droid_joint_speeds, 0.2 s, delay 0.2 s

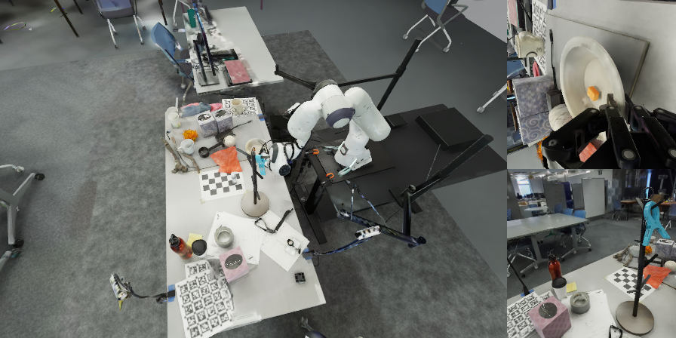R joints 8 41 -14 -125 -88 136 70, 501 -213 56, 13 -81 -57, -12 56 -82, 12. Camera 811 676 1298, -15 -53 -83, -96 28 0

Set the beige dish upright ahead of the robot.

[0.17, -0.09, 0.12, -0.17, -0.05, -0.08, 0.11, 0.85]
